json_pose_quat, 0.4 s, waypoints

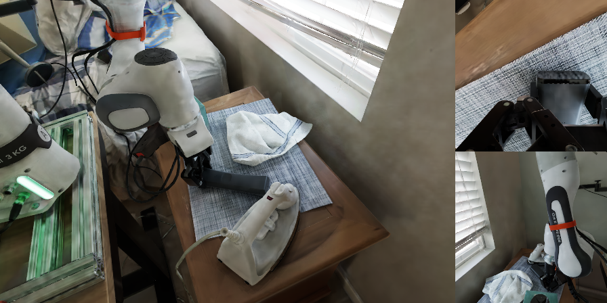R 324 -69 18, 5 -4 -100, 62 78 0, 51. Camera 273 -488 551, 19 65 -74, 91 -40 -12
{"arm": {"position": [0.324, -0.069, 0.018], "rotation": [0.032, 0.331, 0.943, -0.009], "gripper": 0.051}}

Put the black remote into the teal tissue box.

{"arm": {"position": [0.315, -0.033, 0.171], "rotation": [-0.138, 0.221, 0.965, 0.027], "gripper": 0.012}}
